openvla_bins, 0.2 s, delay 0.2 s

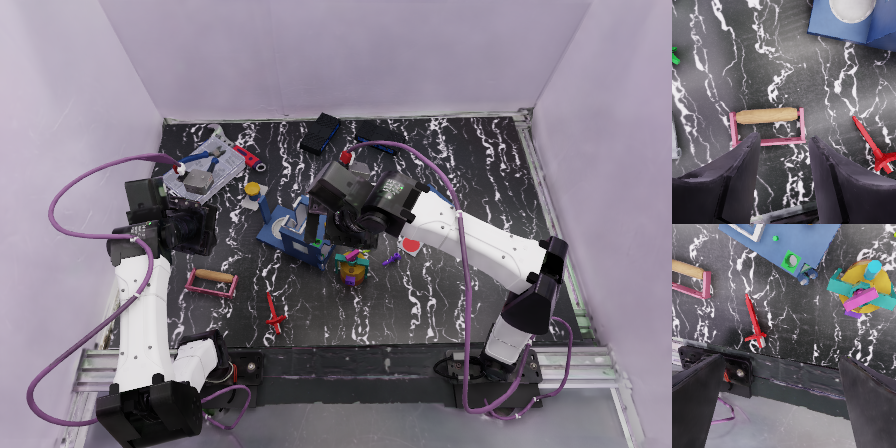R -9 29 813, -29 6 96, 95 14 28, 85. L -276 27 863, 18 -15 97, 96 22 -15, 35. Camera 962, -1 -50 -87

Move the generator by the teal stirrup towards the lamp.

134 138 146 137 145 127 254 128 128 128 128 128 129 103
